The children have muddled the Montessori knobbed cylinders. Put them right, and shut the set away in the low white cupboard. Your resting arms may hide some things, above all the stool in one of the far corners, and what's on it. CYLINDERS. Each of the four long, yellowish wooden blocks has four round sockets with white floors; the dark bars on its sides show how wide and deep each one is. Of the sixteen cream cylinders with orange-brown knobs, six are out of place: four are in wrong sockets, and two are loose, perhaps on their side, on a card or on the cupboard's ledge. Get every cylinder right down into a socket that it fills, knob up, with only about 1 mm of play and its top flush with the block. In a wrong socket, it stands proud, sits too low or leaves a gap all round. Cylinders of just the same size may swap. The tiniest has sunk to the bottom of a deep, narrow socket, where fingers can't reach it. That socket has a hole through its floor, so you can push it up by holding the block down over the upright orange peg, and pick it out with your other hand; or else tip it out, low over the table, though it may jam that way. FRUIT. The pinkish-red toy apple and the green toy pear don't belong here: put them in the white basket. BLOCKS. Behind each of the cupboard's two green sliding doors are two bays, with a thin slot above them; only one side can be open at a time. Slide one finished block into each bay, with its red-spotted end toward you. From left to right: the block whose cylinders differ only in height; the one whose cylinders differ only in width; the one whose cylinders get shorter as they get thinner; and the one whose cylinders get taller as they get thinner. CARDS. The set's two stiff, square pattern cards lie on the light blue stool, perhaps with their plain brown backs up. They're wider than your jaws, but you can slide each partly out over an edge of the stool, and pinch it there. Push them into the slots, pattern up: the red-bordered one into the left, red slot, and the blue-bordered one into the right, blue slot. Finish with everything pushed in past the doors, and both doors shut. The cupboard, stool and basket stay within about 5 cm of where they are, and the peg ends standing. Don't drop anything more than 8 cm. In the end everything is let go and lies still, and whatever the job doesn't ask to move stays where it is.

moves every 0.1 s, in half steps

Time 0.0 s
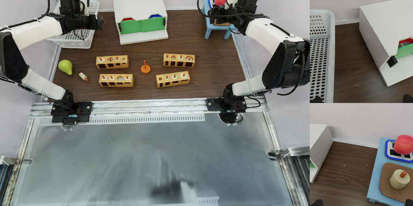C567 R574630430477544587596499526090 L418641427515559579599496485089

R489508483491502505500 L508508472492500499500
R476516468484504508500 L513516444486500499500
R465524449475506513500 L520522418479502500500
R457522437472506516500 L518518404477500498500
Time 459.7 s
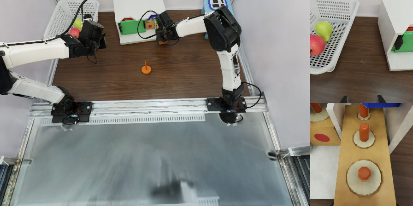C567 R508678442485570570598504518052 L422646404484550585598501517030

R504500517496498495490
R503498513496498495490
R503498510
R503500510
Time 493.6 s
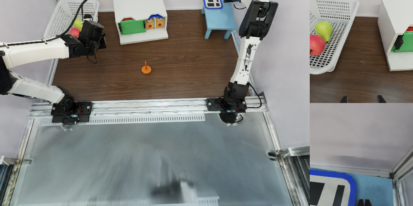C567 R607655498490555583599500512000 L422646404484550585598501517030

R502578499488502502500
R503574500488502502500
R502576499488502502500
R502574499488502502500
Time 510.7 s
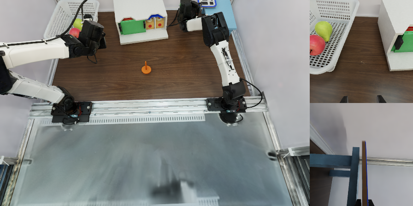C567 R571659489570503572499400505005 L422646404484550585598501517030

R500416500507500502496
R500436500508502504496
R500452500505502503496
R500454500505502503496
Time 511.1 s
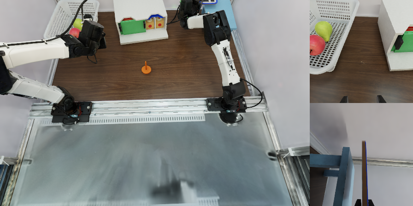C567 R570656489570503572498400506005 L422646404484550585598501517030

R500452500508502504496
R500448500511502504496
R500448500512502505496
R501456502511502504496
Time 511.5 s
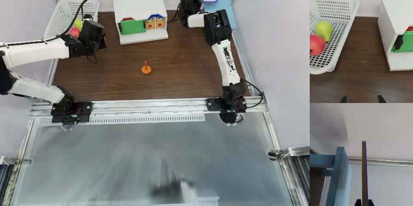C567 R570652490570503572499400505005 L422646404484550585598501517030

R503472500508502504496
R502494499
R502510499
R502514499
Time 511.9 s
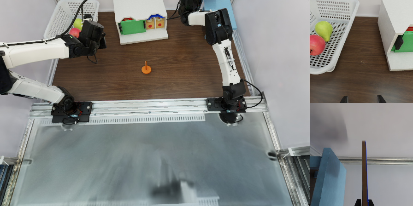C567 R571648490570501571500400502005 L422646404484550585598501517030

R502514499
R500514500
R500514500
R500514500
R500514500
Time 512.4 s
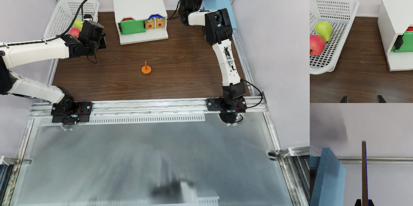C567 R571648489570501571501400501005 L422646404484550585598501517030

R500514500
R500514500
R500514500
R500514500
R500514500
R500514500
R500514500
R500510500
R500504500500500500496
R500500500
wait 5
R487498485500488500496
R473496468500476500496
R456490448500462500496
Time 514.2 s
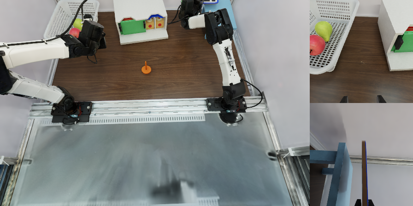C567 R571656486568504574498400508005 L422646404484550585598501517030

R436446439509450505496
R420406439520442512496
R413394440524436513496
R415408439523436512496
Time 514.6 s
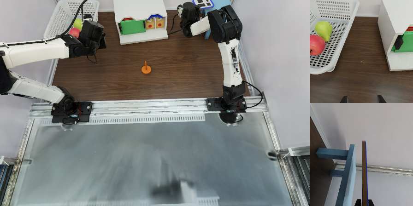C567 R562654475548506588497400509005 L422646404484550585598501517030

R417428439518436509496
R437442459515452508496
R434442459514452507496
R430438451515450508496
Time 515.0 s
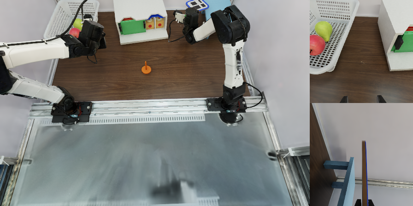C567 R555653467526507596498400508005 L422646404484550585598501517030

R443444457514458507496
R435440450514454507496
R429438447516452507496
R443446451514460507496
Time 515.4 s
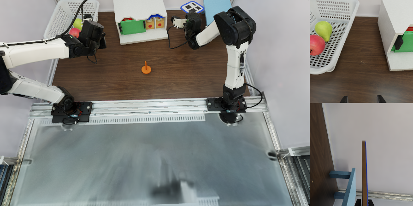C567 R548653459508508599498400508005 L422646404484550585598501517030

R437444446514456507496
R431442443514450507496
R443446451514458507496
R437448443514454507496
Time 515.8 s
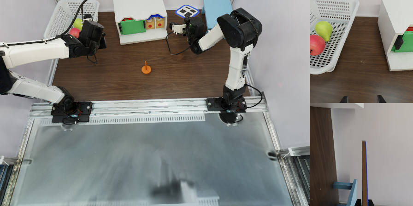C567 R541652451490509599498400508005 L422646404484550585598501517030

R429448440515450508496
R441454445512458505496
R434454440514454507496
R430452436514452507496
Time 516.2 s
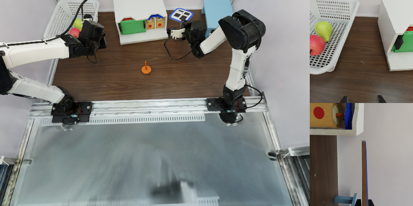C567 R535653444474509596497400508005 L422646404484550585598501517030

R442456444514458507496
R436462436514454507496
R433464433514452507496
R443466438514458507496
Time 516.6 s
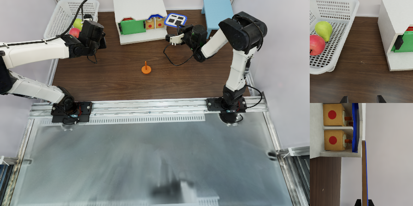C567 R528654436456509590497400509005 L422646404484550585598501517030

R438468432514454507496
R435468429515452508496
R444466440515458508496
R439476434514454507496
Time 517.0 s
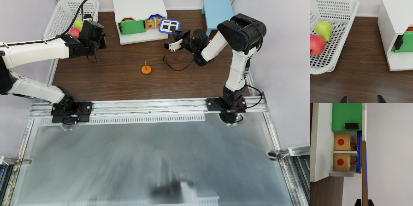C567 R520656427438508578497400508005 L422646404484550585598501517030

R437484428512450505496
R446490436509456505496
R447502453508458504496
R452506470507462502496
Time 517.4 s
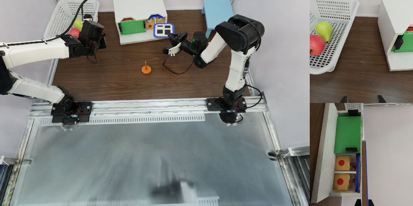C567 R514656419425506566498400506005 L422646404484550585598501517030

R457506505507472502496
R463492534508480504496
R471476540512488505496
R483484543511492504496
